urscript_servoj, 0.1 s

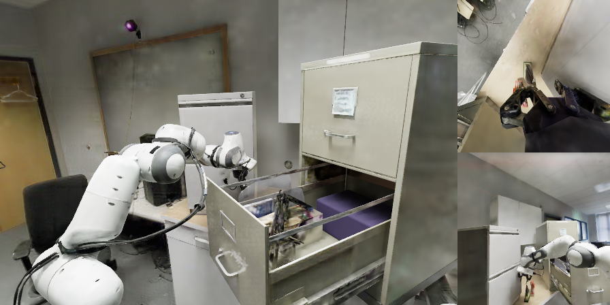R joints 1 35 -2 -80 1 132 49, 795 4 180, 30 1 -95, 73 65 24, 53. Camera -175 -548 681, 81 53 -25, 54 -84 -5
servoj([0.0242, 0.6044, -0.0295, -1.3950, 0.0244, 2.3039, 0.8596])
rq_move(101)

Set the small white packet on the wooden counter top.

servoj([0.0078, 0.4992, -0.0083, -1.4717, 0.0143, 2.3372, 0.7337])
rq_move(84)
